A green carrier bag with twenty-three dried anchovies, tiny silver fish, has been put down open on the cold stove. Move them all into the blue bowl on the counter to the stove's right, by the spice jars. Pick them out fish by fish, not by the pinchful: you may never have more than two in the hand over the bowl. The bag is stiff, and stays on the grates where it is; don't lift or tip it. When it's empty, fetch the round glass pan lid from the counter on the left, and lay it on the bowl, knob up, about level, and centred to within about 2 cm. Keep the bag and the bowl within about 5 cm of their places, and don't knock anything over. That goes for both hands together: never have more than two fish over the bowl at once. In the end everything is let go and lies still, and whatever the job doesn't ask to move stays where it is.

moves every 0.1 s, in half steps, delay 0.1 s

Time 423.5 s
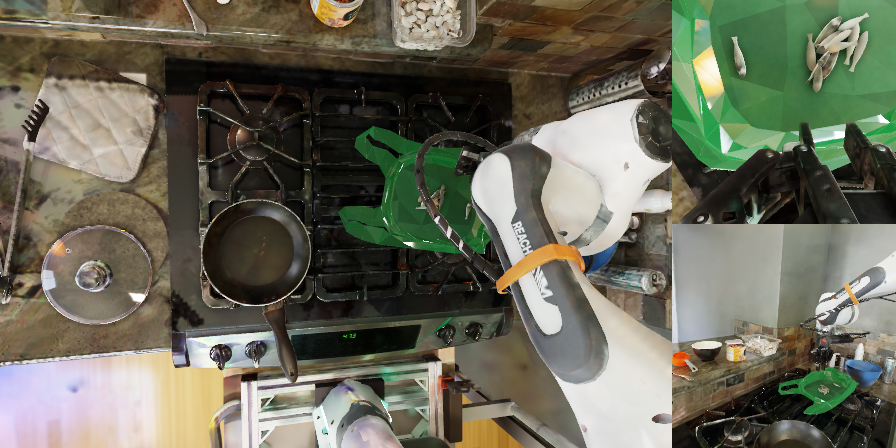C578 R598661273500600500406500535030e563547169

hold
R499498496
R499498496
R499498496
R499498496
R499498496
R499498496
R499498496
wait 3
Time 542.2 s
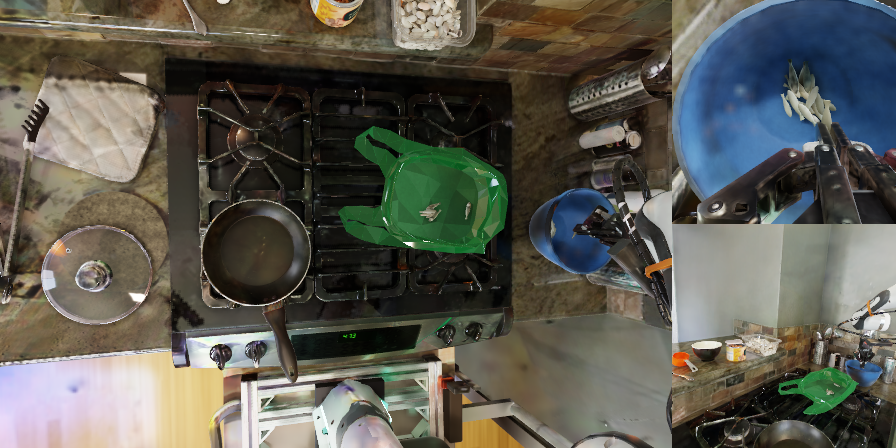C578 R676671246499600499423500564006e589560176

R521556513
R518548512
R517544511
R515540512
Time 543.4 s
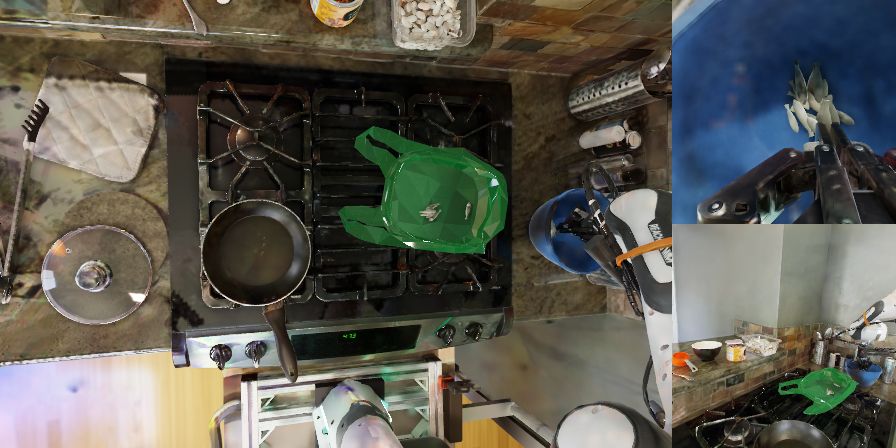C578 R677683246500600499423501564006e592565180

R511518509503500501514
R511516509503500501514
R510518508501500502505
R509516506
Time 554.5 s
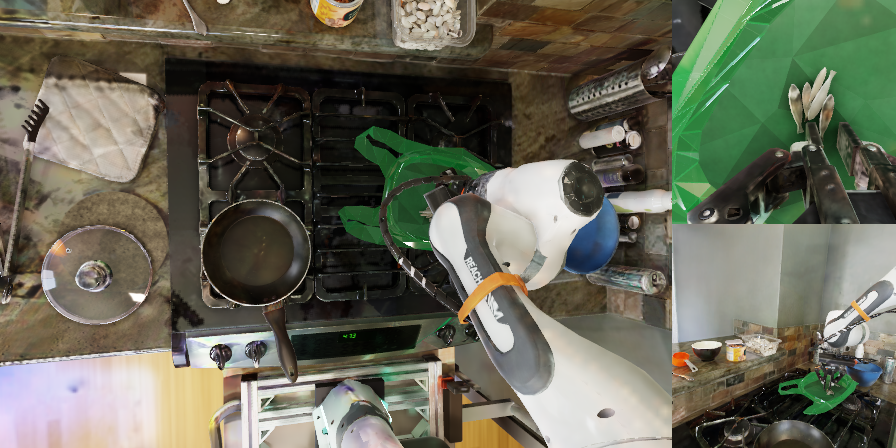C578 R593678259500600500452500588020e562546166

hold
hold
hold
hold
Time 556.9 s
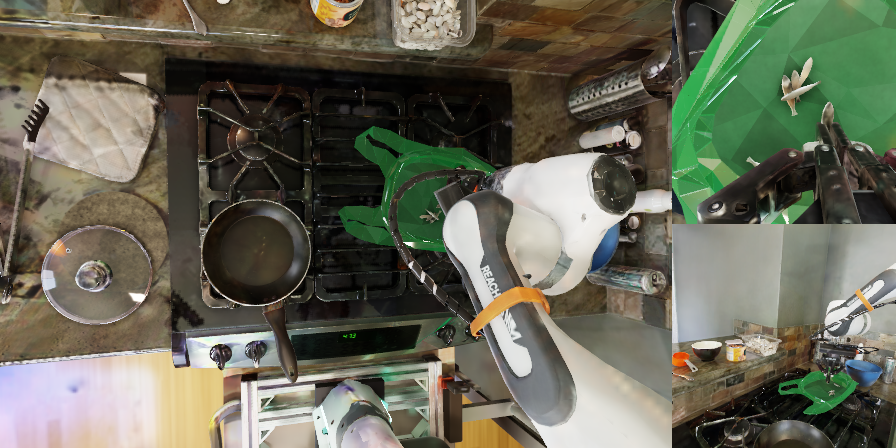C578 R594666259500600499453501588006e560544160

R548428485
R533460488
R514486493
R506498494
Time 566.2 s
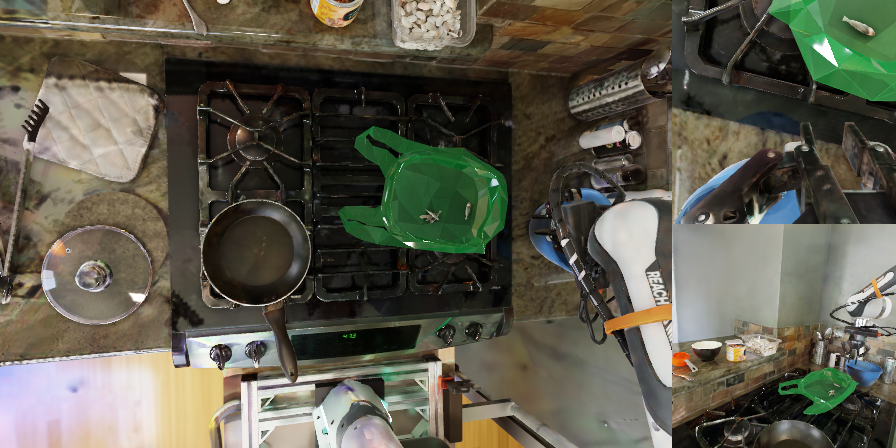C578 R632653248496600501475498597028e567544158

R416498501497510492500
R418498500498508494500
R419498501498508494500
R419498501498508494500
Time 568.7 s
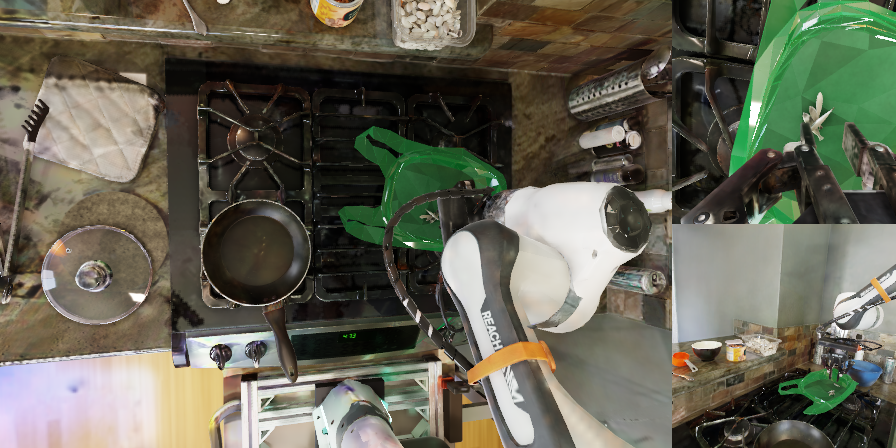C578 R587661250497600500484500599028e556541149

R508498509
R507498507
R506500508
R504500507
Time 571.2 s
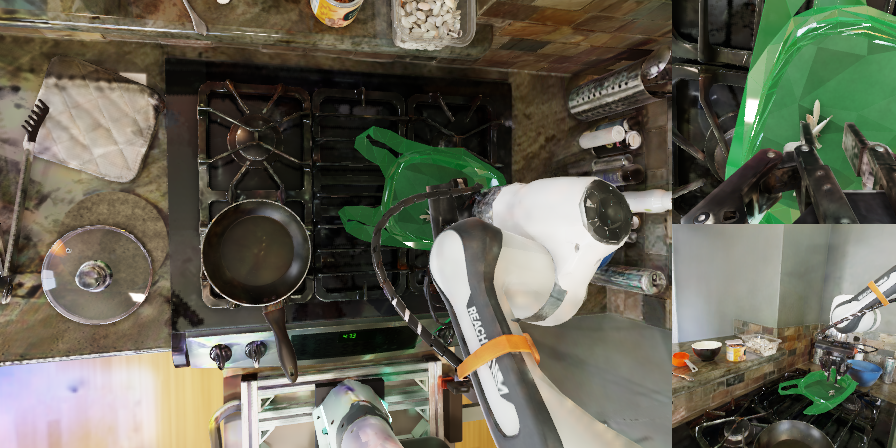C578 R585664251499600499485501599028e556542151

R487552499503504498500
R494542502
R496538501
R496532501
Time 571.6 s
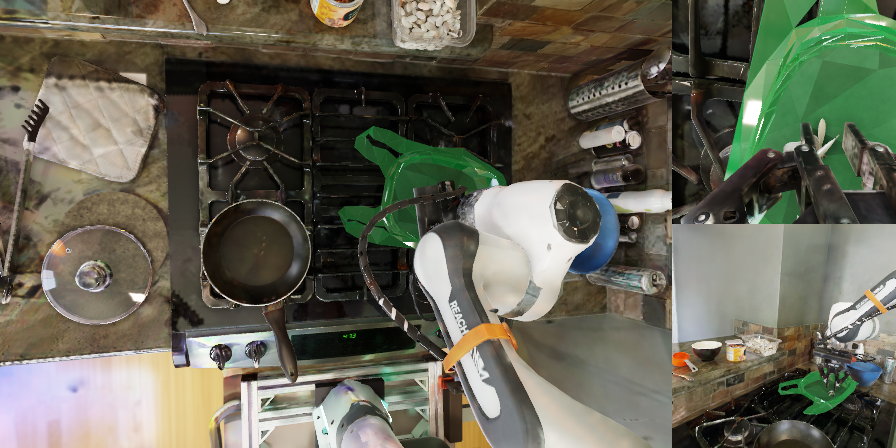C578 R583670251499600498486501599028e557542154

R496530501
R496528501
R496522501
R496516501
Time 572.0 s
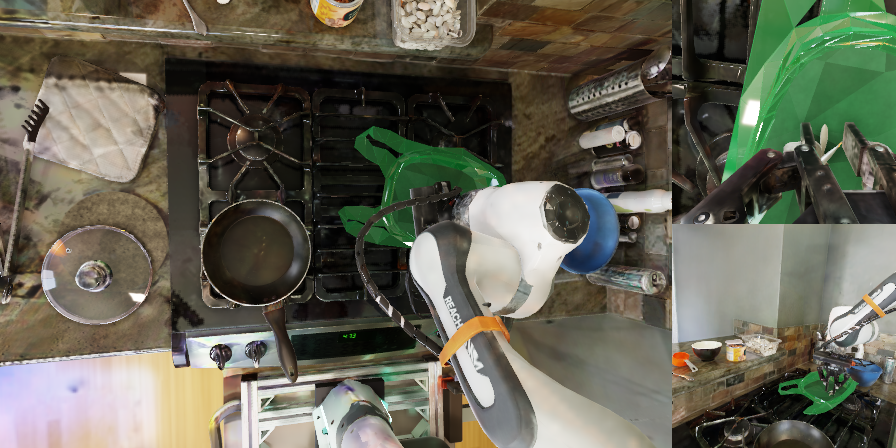C578 R583674251499600498486501599028e557543156

R496510501
R496508501
R494510499
R496514498
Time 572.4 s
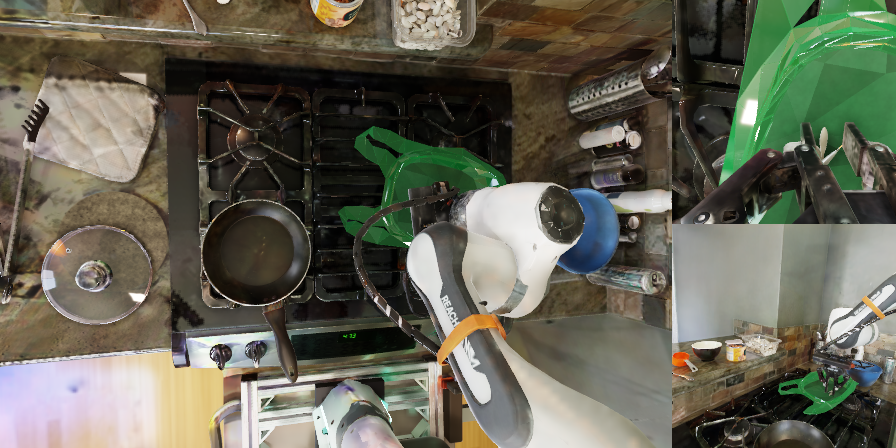C578 R583675251500600499487501599028e557543156

R499514498
R500512500
R500510500
R500508500
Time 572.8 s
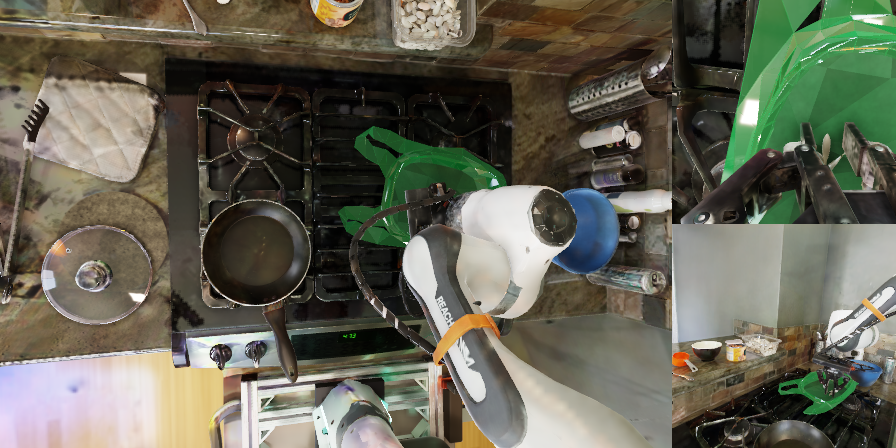C578 R582677251500600500487500599028e557543157

R500506500
R500504500
hold
hold
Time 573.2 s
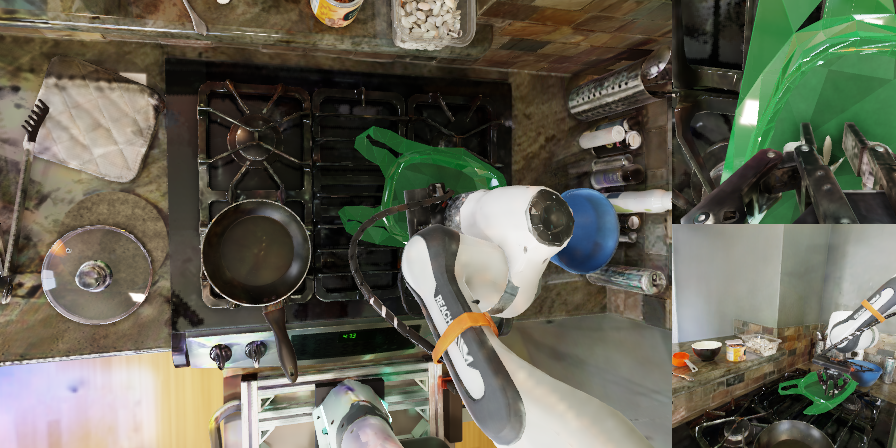C578 R582677251500600500487500599028e558543158

hold
R500500500500500500472
R500500500500500500472
R500500500500500500475
R500500500500500500484
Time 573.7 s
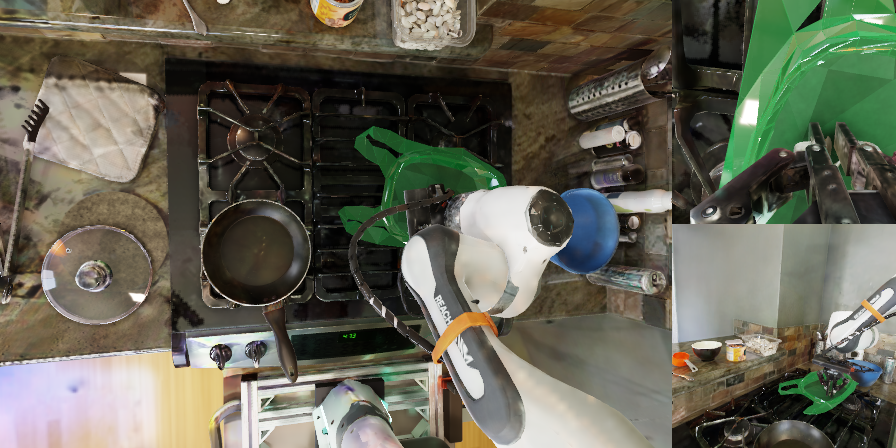C578 R582677251500600500487500599011e558543158

R500500500500500500494
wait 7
R500492500
R500482500
R500458500
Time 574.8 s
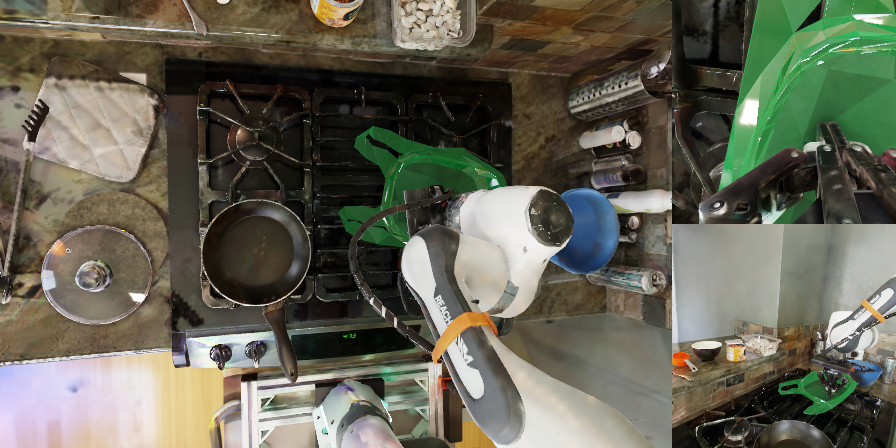C578 R582677251500600500487500599003e558543157

R500434500
R506404506
R512384507
R527378518
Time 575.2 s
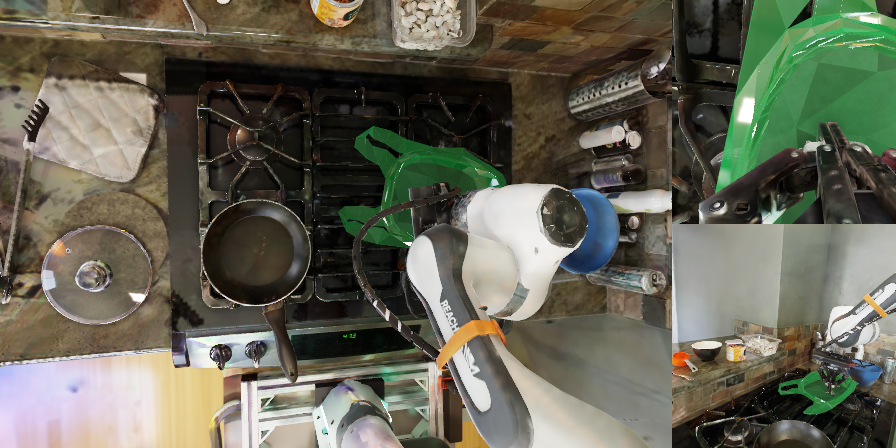C578 R583671252501600501487499599003e557542154

R541384525
R537418519
R527454508
R515480497495498503497
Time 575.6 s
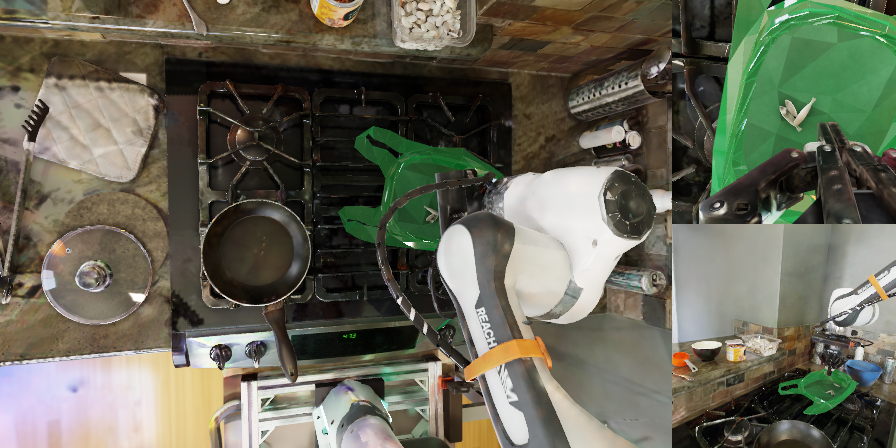C578 R587656256501600502489498599003e555541150

R510490493495496503497
R507492493495496503497
R507492493495496503497
R507492496495496503497
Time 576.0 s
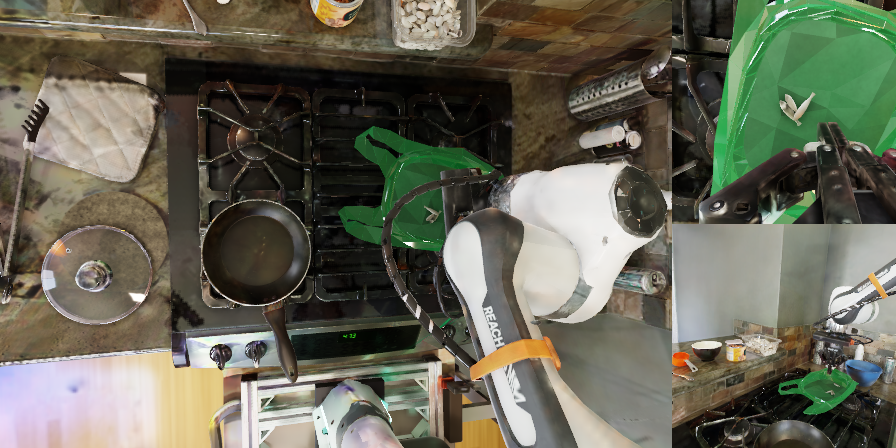C578 R587655256501600501489499599003e556541150

R504494499
R502496503
R498500504
R497502502
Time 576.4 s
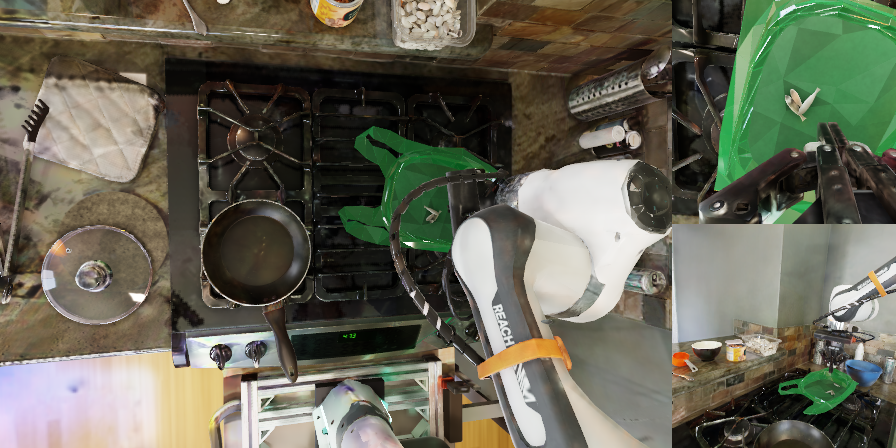C578 R589654255500600500487500599003e556541150

R497502502
R496502501
R496500501
R496500501
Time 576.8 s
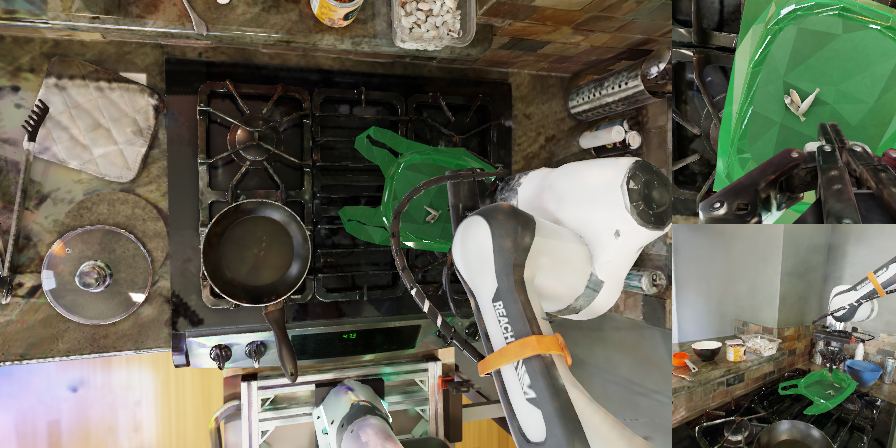C578 R589655256500600499487501599003e556541150

hold
hold
hold
hold
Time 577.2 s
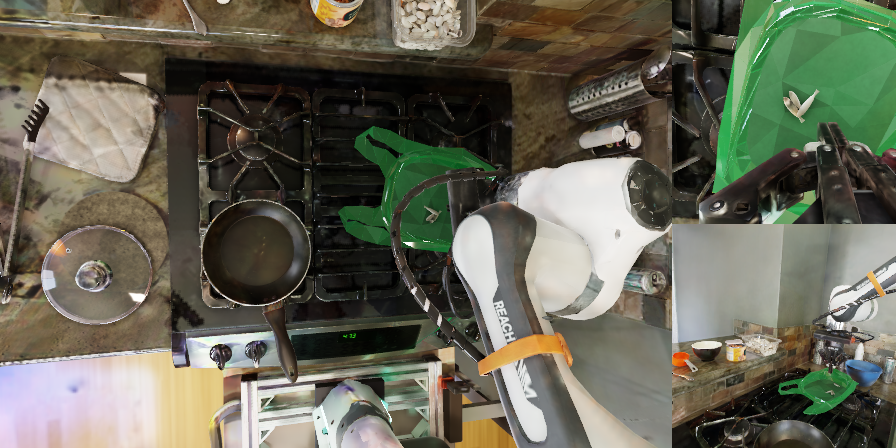C578 R588655256499600499487501599003e556541150

R513498498500498500497
R528496496500496500497
R558494493500494500497
R580492490500492500497
R595492487500492500497
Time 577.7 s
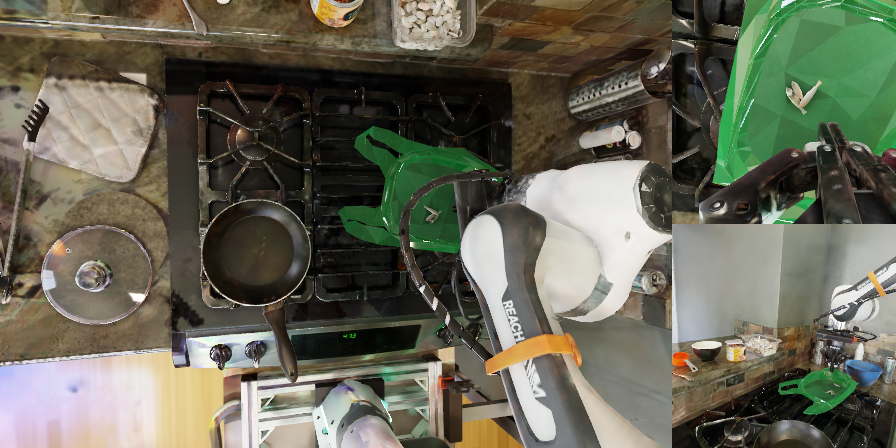C578 R592654255499600500485500599003e557542151

R600494488500492500497
R599498489500492500497
R597500490497490499497
R595500492497490499497
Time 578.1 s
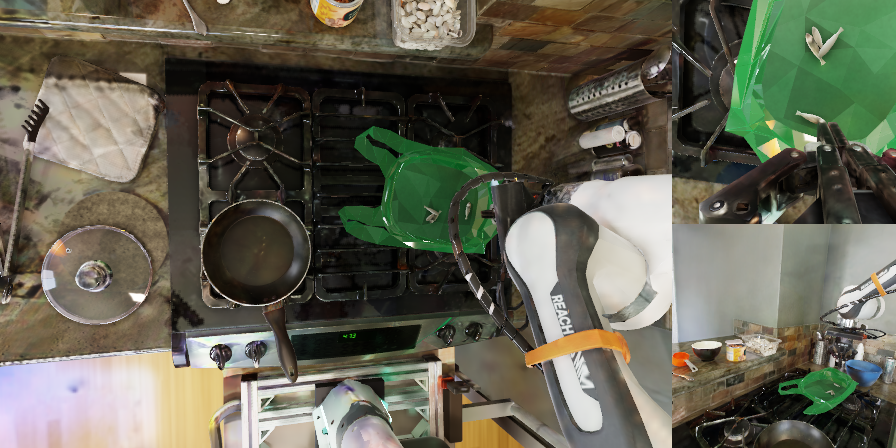C578 R607653253499600501481499598003e559542152

R597502493497490499497
R598502495497492499497
R599502494498492501497
R599502494498492501497
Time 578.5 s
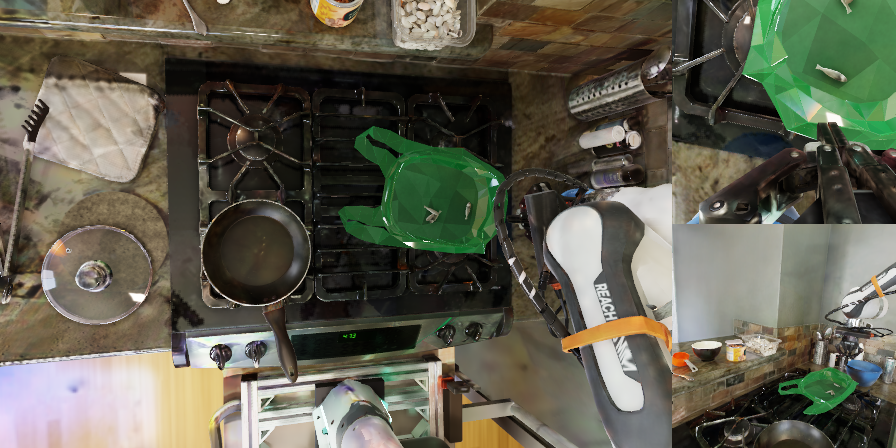C578 R621652251500600500477500597003e563543155

R599502494500490500497
R599502494499490498497
R598502495497490499497
R598502495498492501497
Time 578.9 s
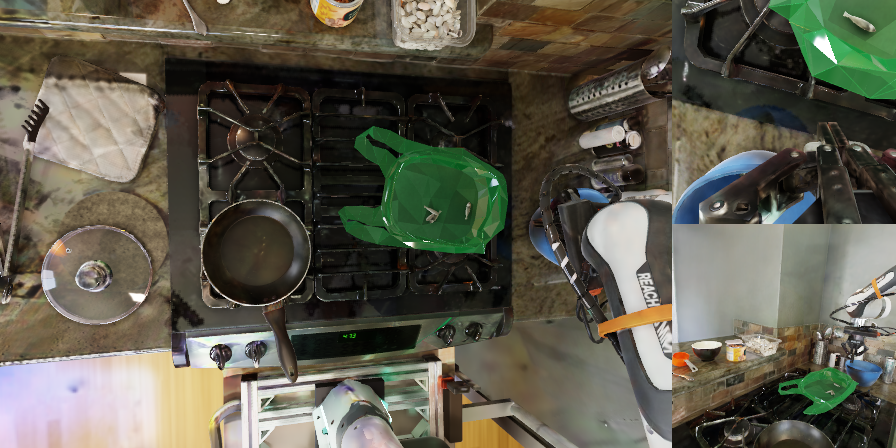C578 R636652249500600501472499596003e567545159

R600502495498492501497
R602502494498492501497
R602502494497492499497
R602504494497490499497
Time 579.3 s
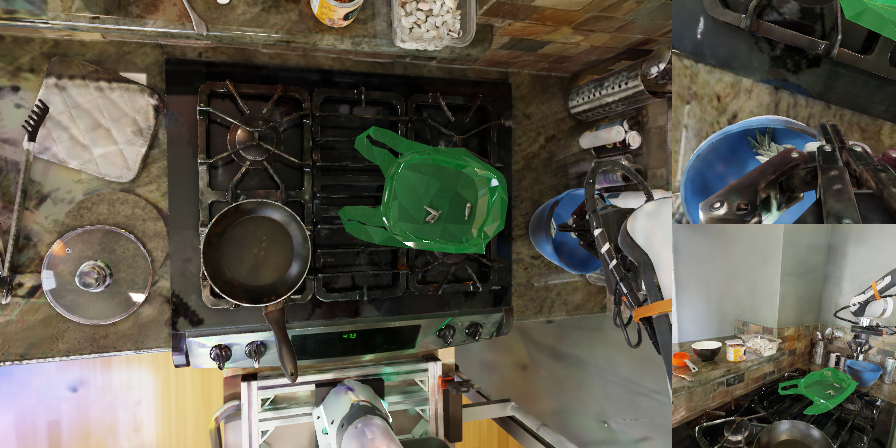C578 R650652247499600500468499595003e573547163

R603506496500490500497
R602514497500490500497
R602524497498492501497
R594540497497492499497
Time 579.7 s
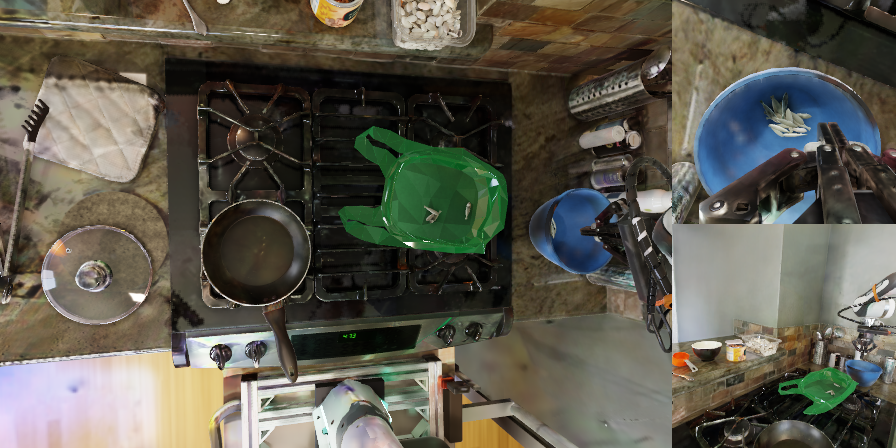C578 R664653245499600501463499593003e579551168

R590554498497494499497
R575570500
R564582503
R549590505
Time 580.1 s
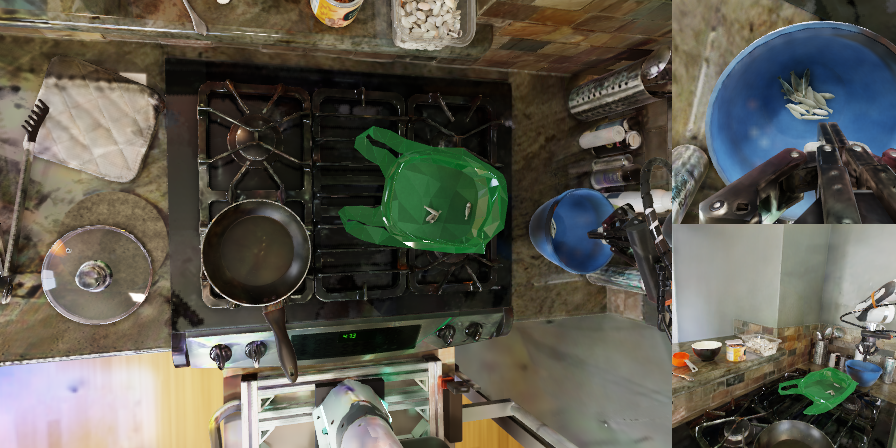C578 R675661243498600499460500592003e586557173

R539588508
R530568509
R523556509
R518546509
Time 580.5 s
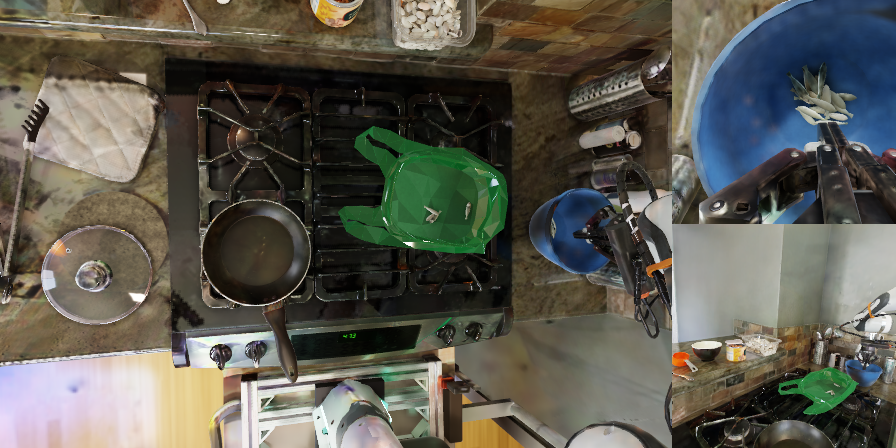C578 R679673243497600498460501592003e591562177

R516540509
R514536507
R513532508
R512528507
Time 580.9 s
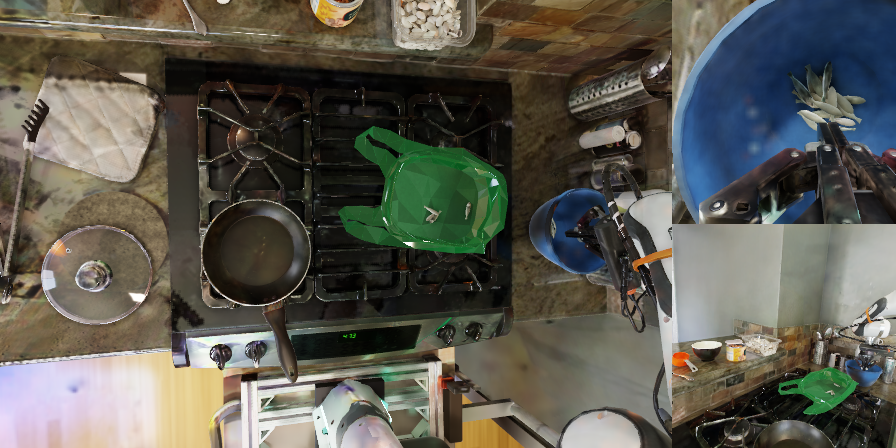C578 R680679243498600498460501592003e592565179

R512524507
R511522505
R511522505
R511522505
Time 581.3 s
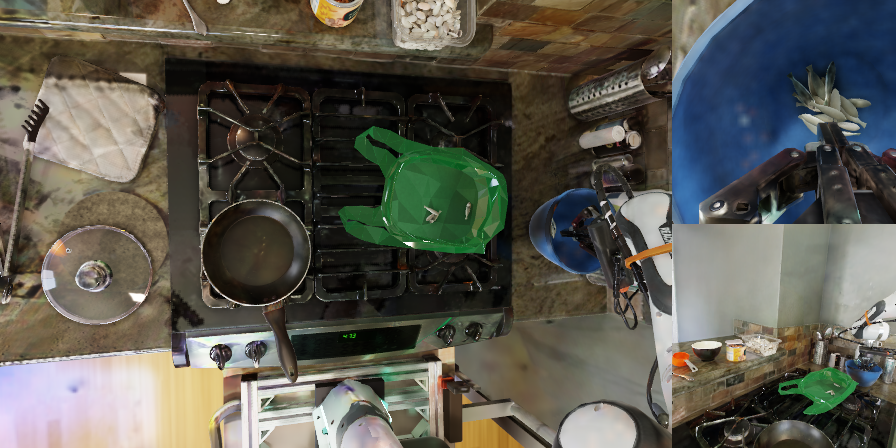C578 R680683243498600498460501592003e593566180

R509516506
R509512506
R509506506505500497517
R508504504505500497517
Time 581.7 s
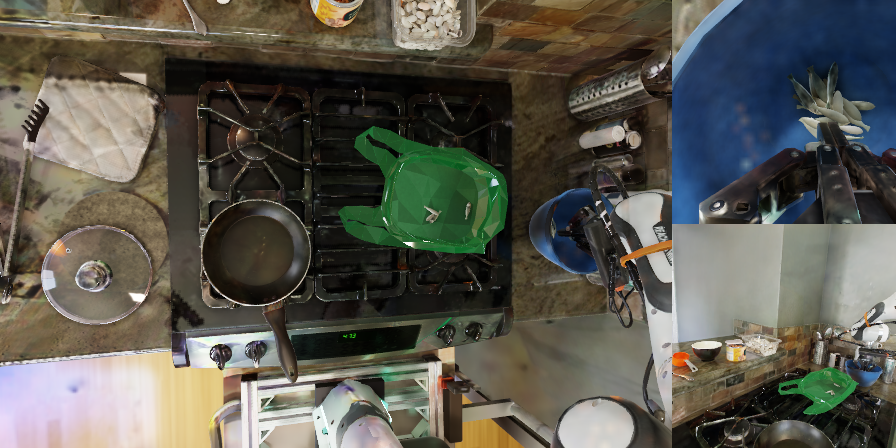C578 R680685243498600498460501592004e594567181

R509502503504500495515
R509502503504500495506
R506502501
R502504499
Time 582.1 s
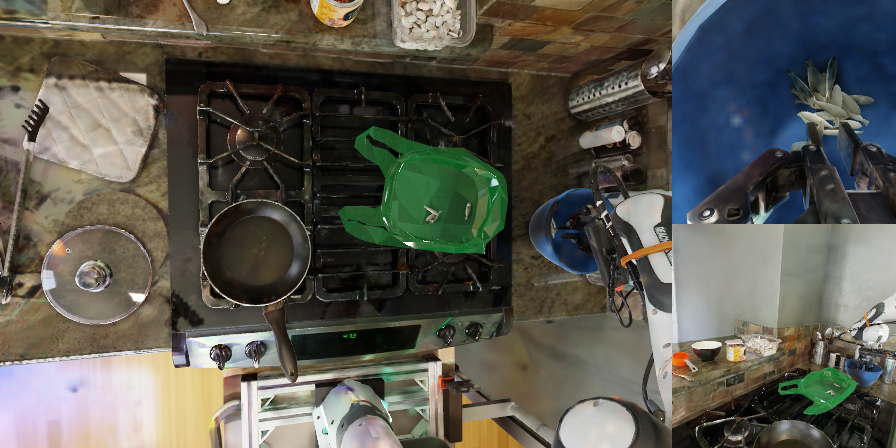C578 R681685244499600500460500592020e594567181

R498504497
R498502497
hold
hold
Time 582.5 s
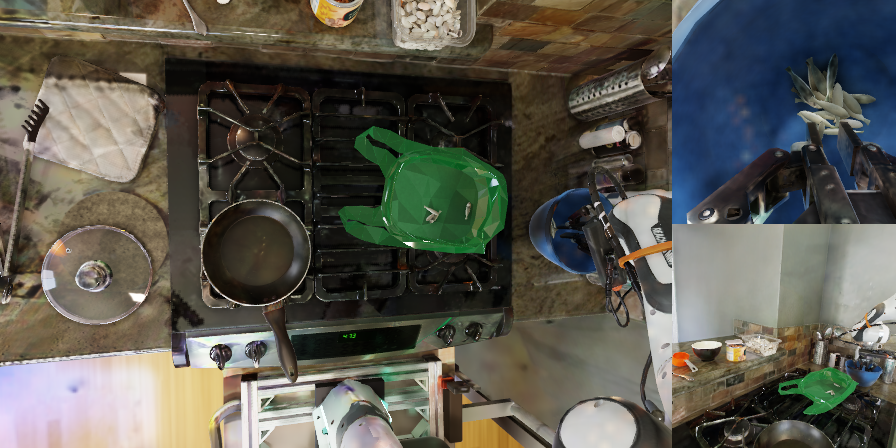C578 R681685244499600500460499592020e594567180

R499496498
R499496498
R499496498
R499496498
R499496498
R499496498
R499496498
R499496498
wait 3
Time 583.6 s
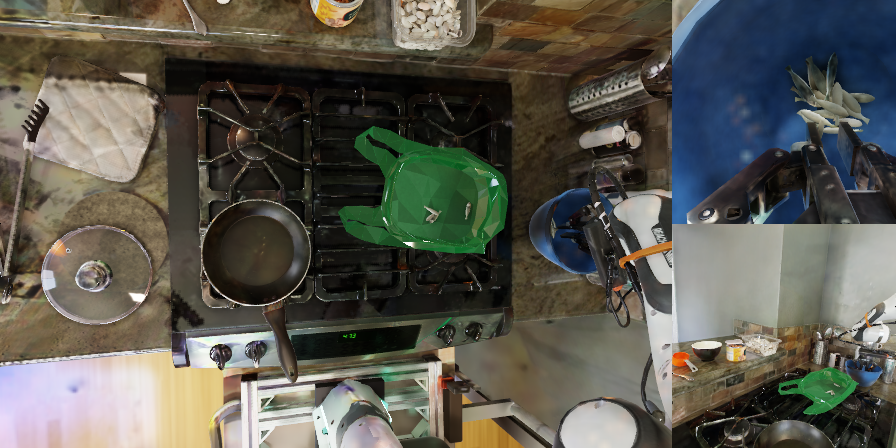C578 R681685244500600501460499592020e594567180

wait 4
R500486500
R500470500
R499430498
R496396498
R484372498
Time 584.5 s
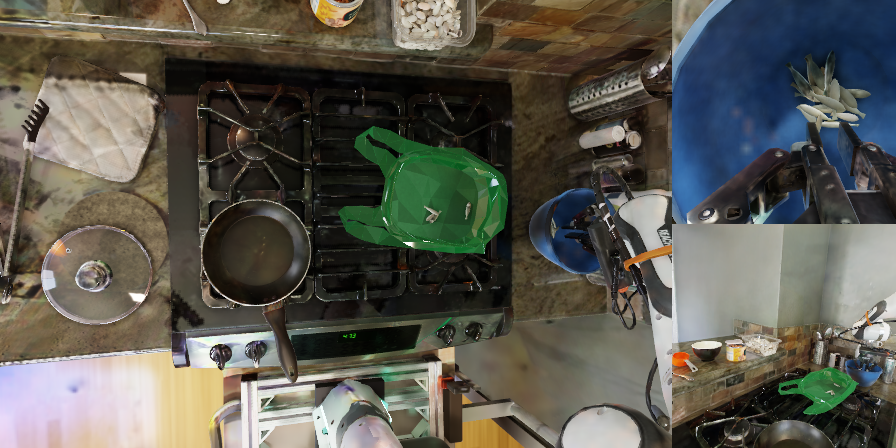C578 R681680244500600501459499591020e593565179

R476360499497500502500
R461378502497498502500
R446400505497496502500
R431432508497496502500
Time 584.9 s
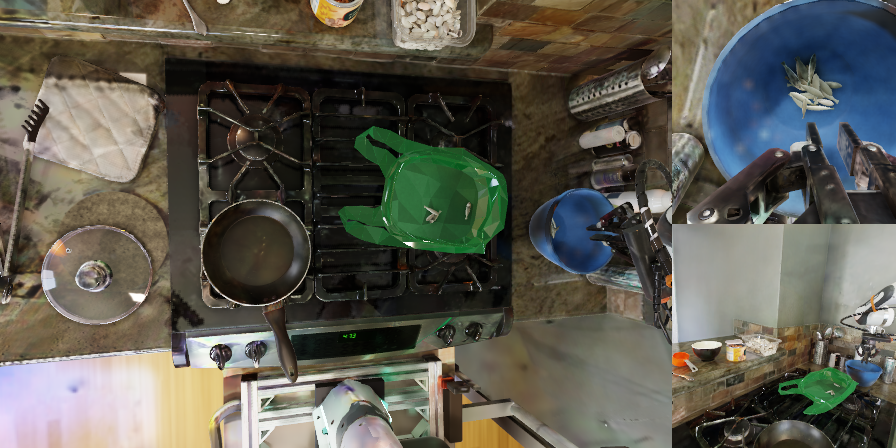C578 R678661244500600501457499590020e587558173

R416456508497496502500
R405476506497496502500
R398486503497496502500
R397492501498496501500
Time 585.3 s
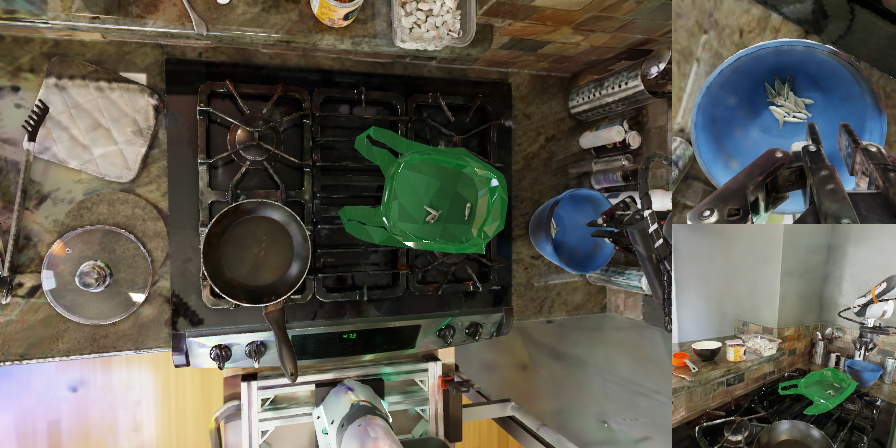C578 R667653247500600501453499588020e581552169

R397496501500496500500
R401498504499496498500
R402500505501496497500
R403502507501496497500
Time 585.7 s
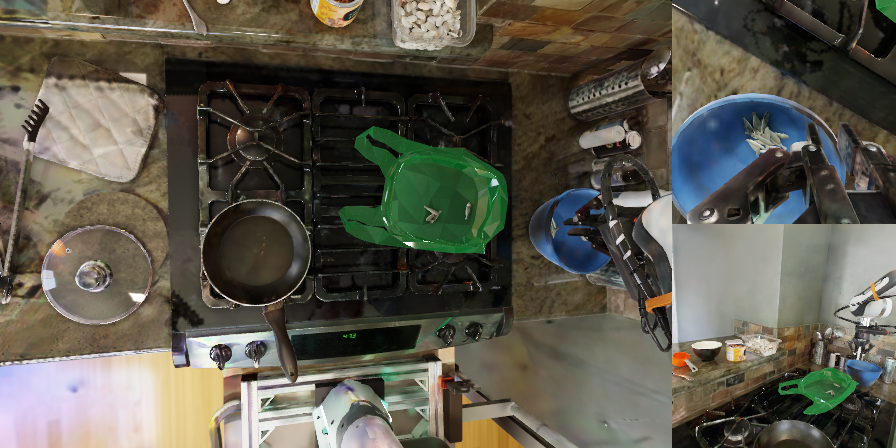C578 R651652247498600499449500586020e574548165

R405502508503496498500
R406500507503496498500
R406500507503496498500
R407498509502496496500
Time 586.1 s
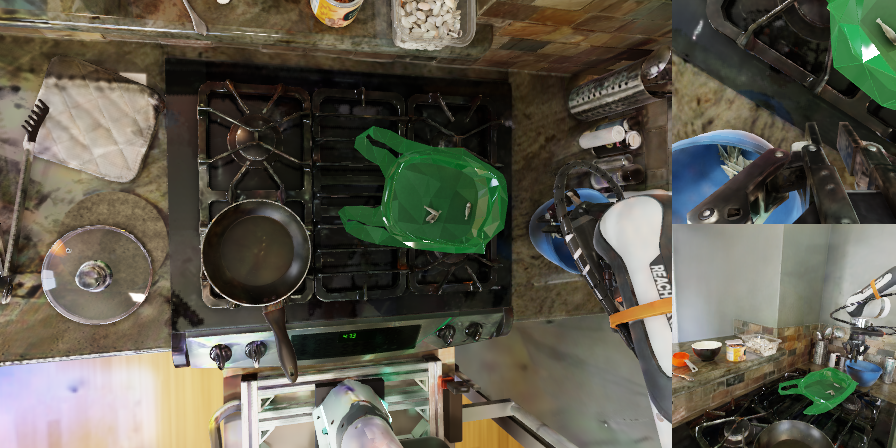C578 R636653249498600499445500583020e568545160

R407498509502496496500
R408500511503496498500
R408500511503496498500
R410502512
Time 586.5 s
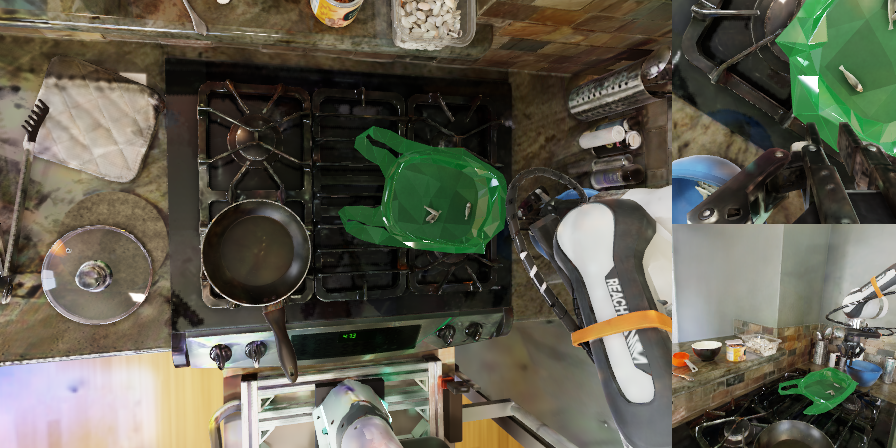C578 R621653250499600499441500581020e563543155

R410502512503498498500
R410508512503496498500
R415512513
R442510510
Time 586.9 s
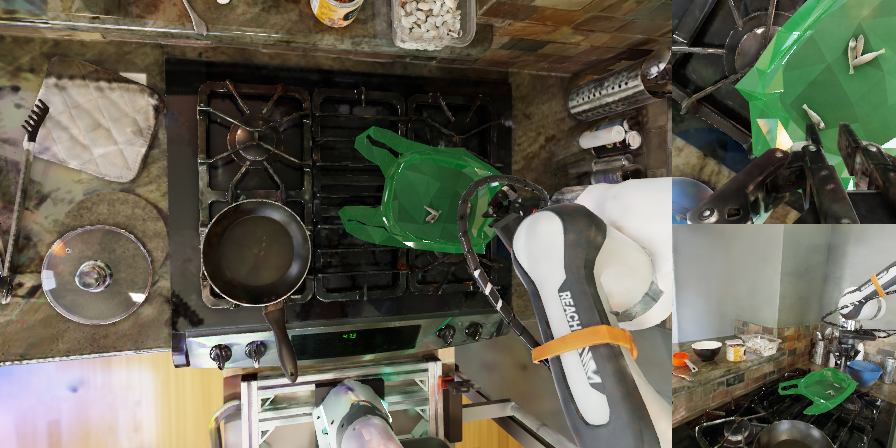C578 R606654251499600499438500578020e559542152

R452512511502500499500
R459512511
R463514513502500499500
R464514514
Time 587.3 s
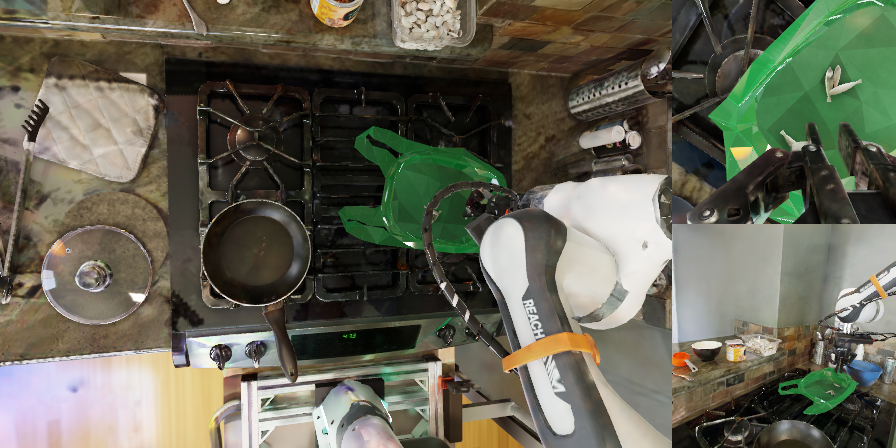C578 R598656251499600498436501577020e557542151

R470512513
R477510513
R482510512
R484508513
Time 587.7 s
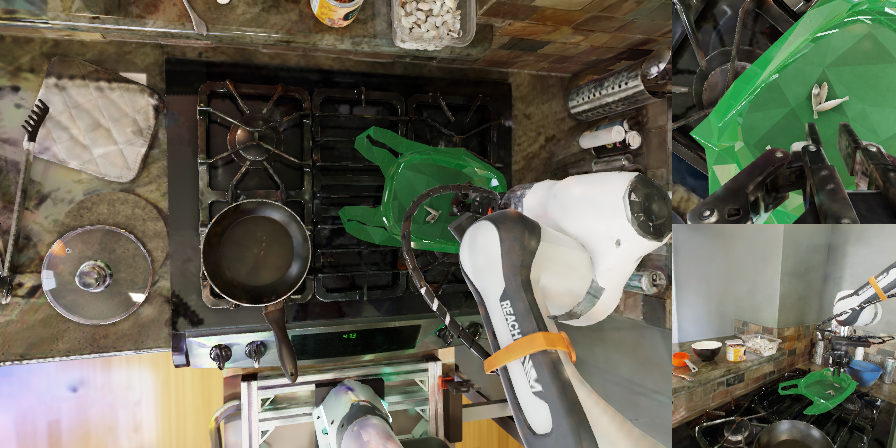C578 R593659252499600498435501576020e557542151

R484508513
R486508514504504499500
R488506515
R492504513
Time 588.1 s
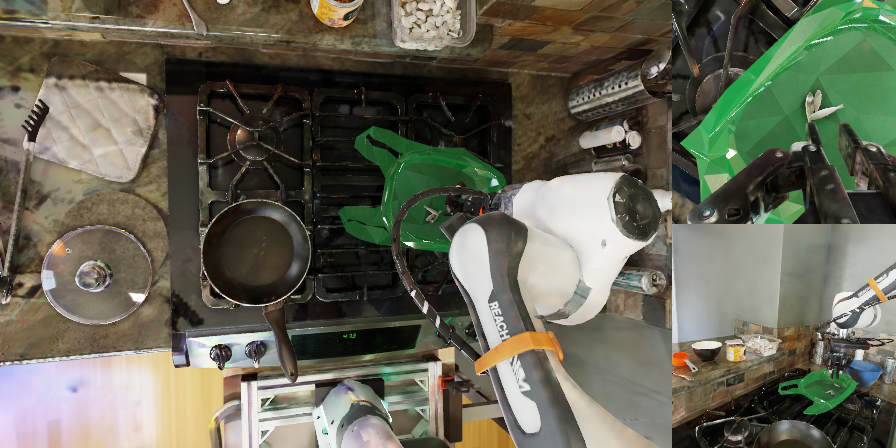C578 R590660252500600498434501575020e556542151

R496500512
R499498513
R499496513
R499496513
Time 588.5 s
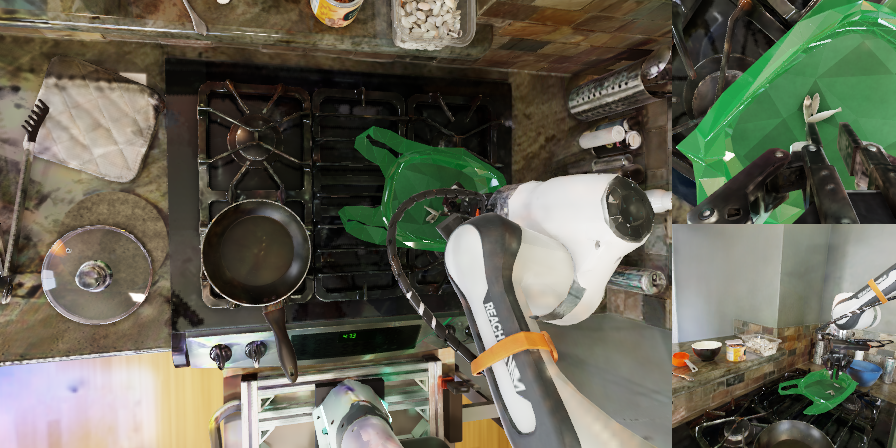C578 R590661252500600499434501575020e556542151

R499498510
R501498509
R502498506
R502498503
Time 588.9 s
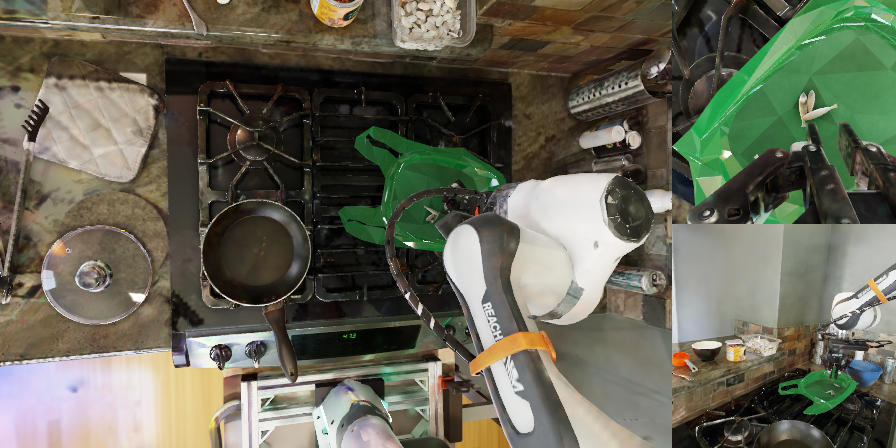C578 R589661253500600500436500577020e556542151

R501500504
R501500504
R501500504
R501500504
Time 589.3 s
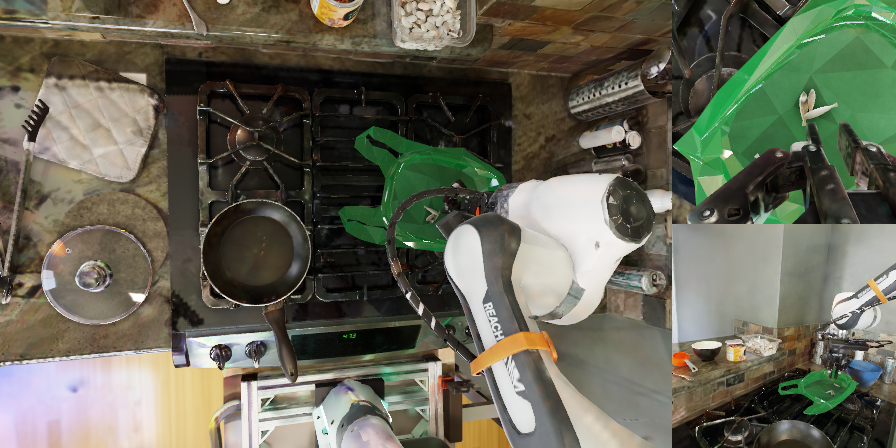C578 R590660253500600500436500577020e556542151

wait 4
R490506492
R480510485
R468526471498502501500
R457542457
R462562458
